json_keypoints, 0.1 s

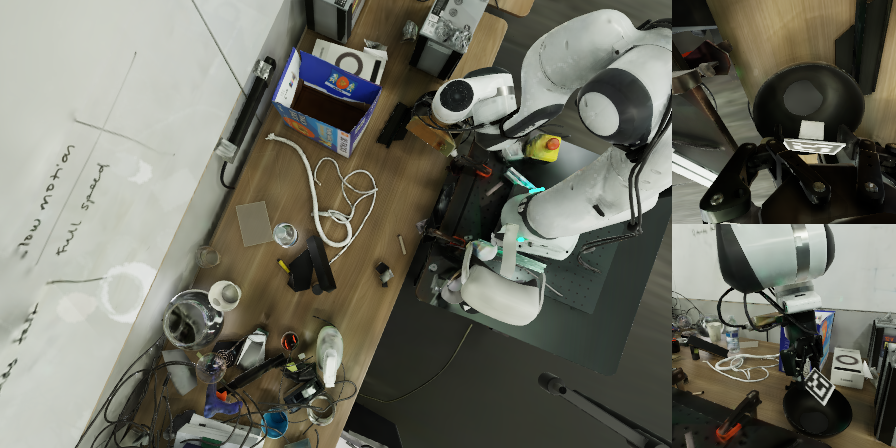R 327 -182 134, -5 -22 -98, 97 -23 1, 67. Camera 441 323 1407, 3 -7 -100, -91 -41 0
{"arm": {"points": [332.4, -156.5, 251.1, 284.7, -172.5, 133.9, 369.0, -192.5, 134.4]}}

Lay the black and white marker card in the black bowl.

{"arm": {"points": [338.3, -160.9, 197.5, 309.1, -180.3, 80.4, 354.4, -191.9, 80.4]}}
